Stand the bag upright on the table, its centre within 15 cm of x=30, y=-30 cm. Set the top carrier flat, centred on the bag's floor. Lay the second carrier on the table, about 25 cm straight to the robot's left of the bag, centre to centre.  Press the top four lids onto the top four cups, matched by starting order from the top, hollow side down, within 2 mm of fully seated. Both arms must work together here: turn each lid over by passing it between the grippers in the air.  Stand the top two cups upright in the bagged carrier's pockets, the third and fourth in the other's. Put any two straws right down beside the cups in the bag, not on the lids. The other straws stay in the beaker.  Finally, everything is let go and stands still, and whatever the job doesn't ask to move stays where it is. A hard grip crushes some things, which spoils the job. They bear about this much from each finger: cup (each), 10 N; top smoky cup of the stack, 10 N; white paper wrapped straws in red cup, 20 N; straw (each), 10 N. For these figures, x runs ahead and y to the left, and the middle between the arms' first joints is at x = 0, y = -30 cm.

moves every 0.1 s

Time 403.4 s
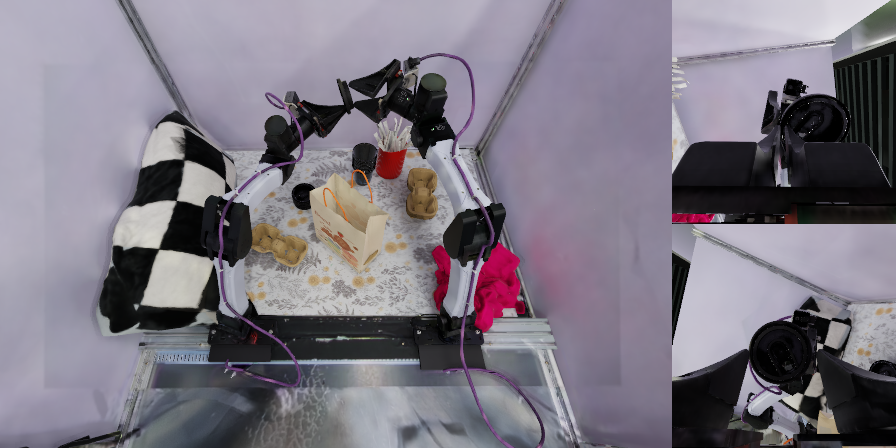C560 R509625422422490561516592536084 L503636421575471559477404482007

R500494502501502503500
R499493501501502503500
R499493501501502503500
R499494501501502502500
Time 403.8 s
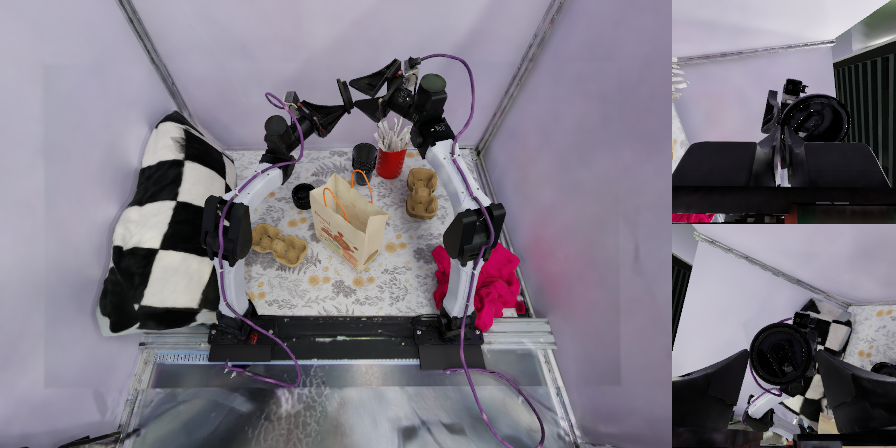C560 R509624423423489562515592536084 L503636421575471559477404482007

R499496500
R500497500
hold
hold
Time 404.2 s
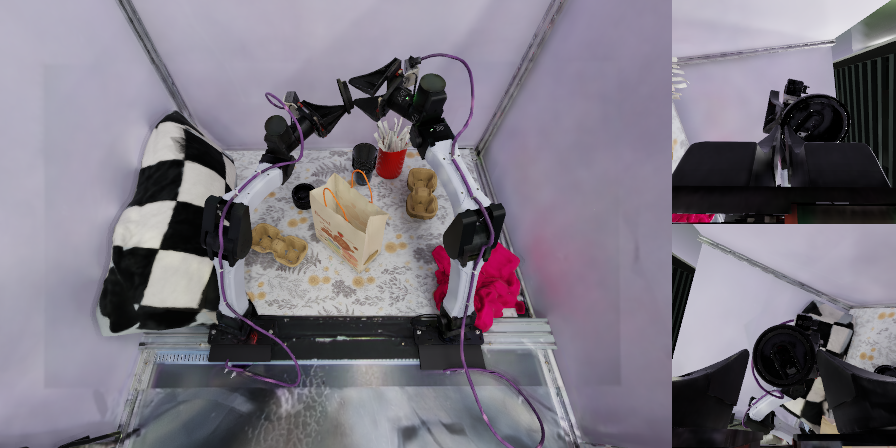C560 R509623423423487563515592536084 L503636421575471559477404482007

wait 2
R498501499
R497501499
R496501499
R495501498
R497501499
hold
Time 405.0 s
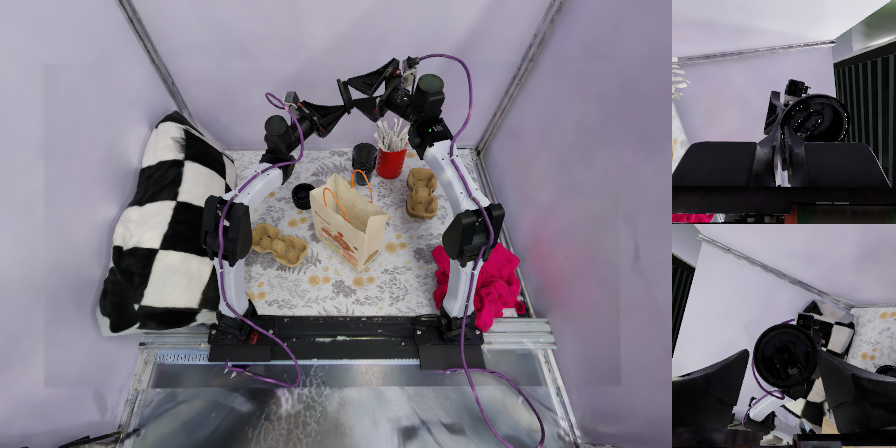C560 R508623422423487563515592536084 L503636421575471559477404482007

hold
hold
R500501500500500500460
R500501500500500500460
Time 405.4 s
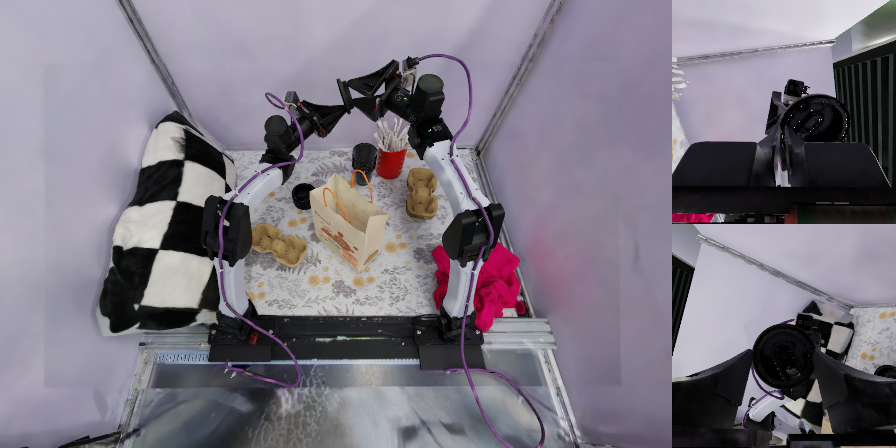C560 R508624423423488563515592536072 L503635421575471559477404482007

R500501500500500500460
R500499499501499500460
R500499499501499500460
R500499499501499500460
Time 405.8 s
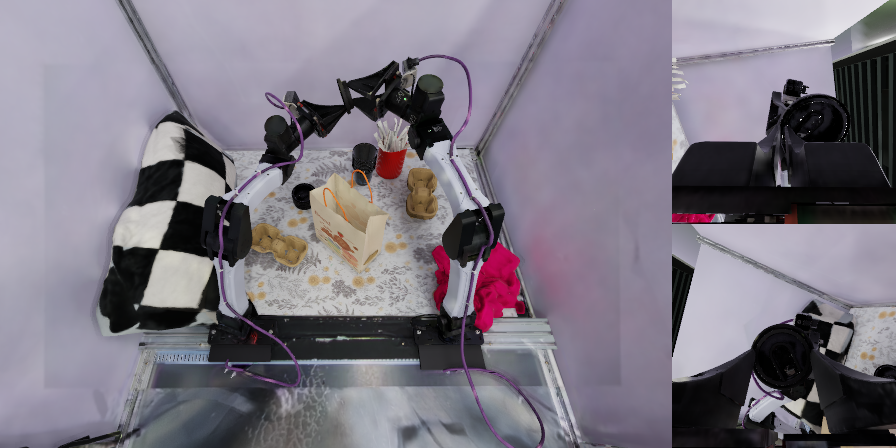C560 R508624423423488563515592536069 L503635421575470559477404481007

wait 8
L500501501499500501517
L500501501499500501517
L500501500499500501516
L500497499
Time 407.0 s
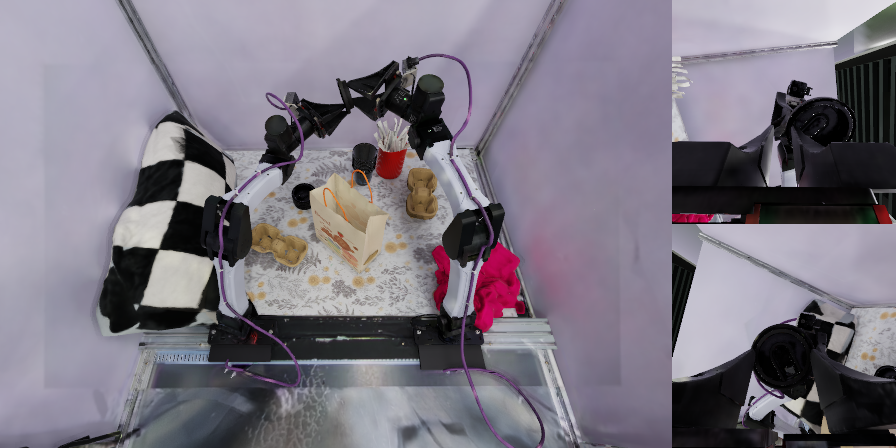C560 R508623422423487562514592537069 L503636422576472559478404483023

L500497499
L500497499
L500497498
L500497498
L500497499
L497498498
L494498498
L481503494
L468507491
R501507502502504494490 L459512489505498503500
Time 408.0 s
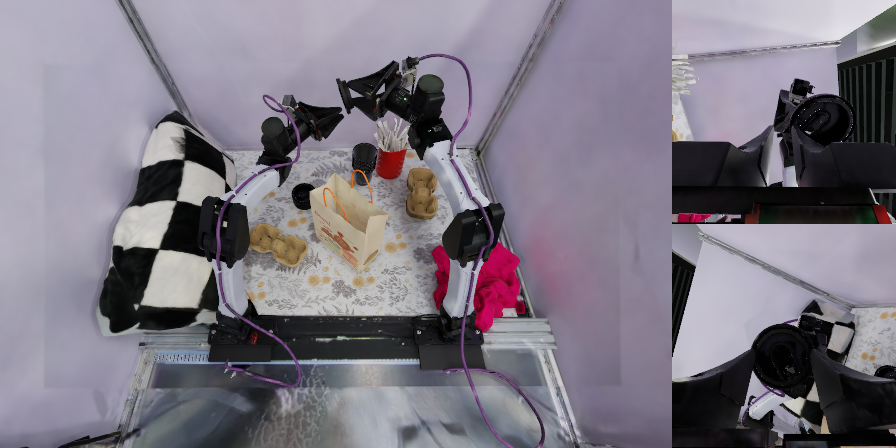C560 R508623422423487562514592537069 L498640421576475560480403485023

R501512503505507489490 L458510489509495506500
R504526505510513477490 L470509486518491515500
R505538506512518468490 L482509485525487523500
R507551506511521459490 L486514486529485531500
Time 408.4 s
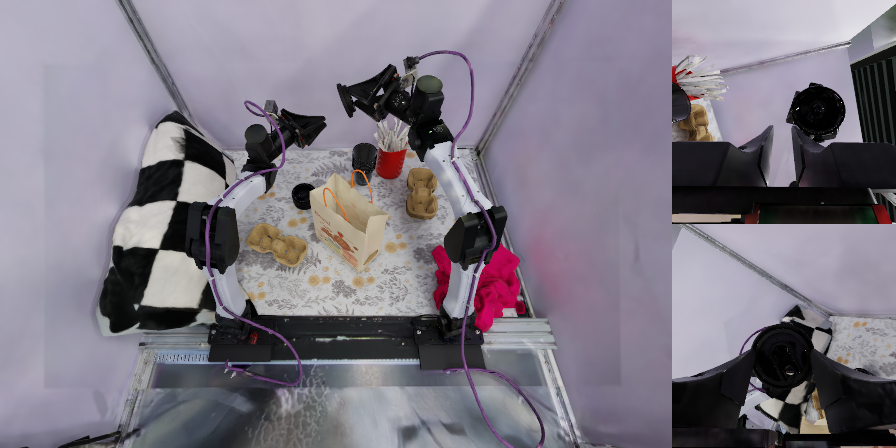C560 R509627422427493568534583545069 L488645419574479564496404472023

R509561508509522454490 L487523490528483535500
R513572510504522450490 L483536494523481540500
R517582511499521448490 L480546497519480542500
R522591509492521447490 L477557497512481546500
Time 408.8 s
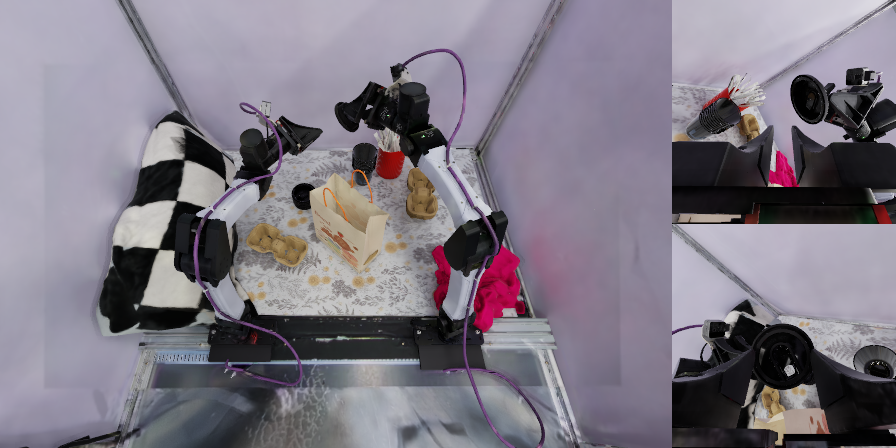C560 R509641423441515580571557542069 L484652416570489571535418454023

R525595507488520446490 L474563495507483548500
R527599505484520446490 L472571493499486549500
R528602505482520447490 L469579490492487549500
R528592507483517455490 L466586486484489548500
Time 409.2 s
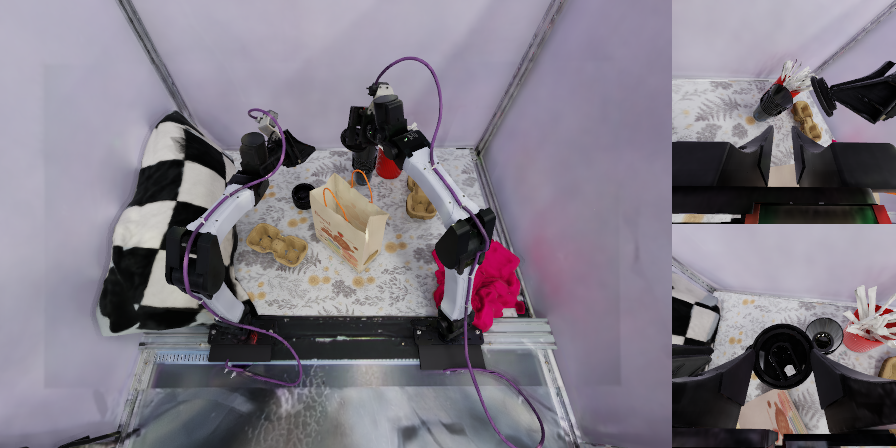C560 R513663423467543584594523525069 L477667413559517579571443459023

R528580507484514464490 L464591482477491547500
R527555509489510476490 L462591478473493545500
R524535511494507485490 L460585477471495544500
R519523511497505491490 L461580478470498542500
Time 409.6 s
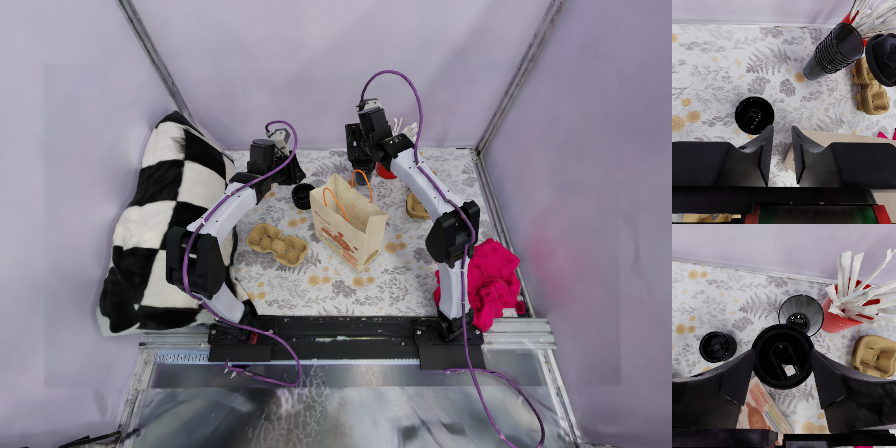C560 R518677424483556581598504517069 L467690407540556573592470473023

R516520512498503494490 L461583477467499541500
R514521511498503495490 L466576480470500535500
R511521511497503495490 L471563484474501528500
R507522508497502495490 L480541493484501518500
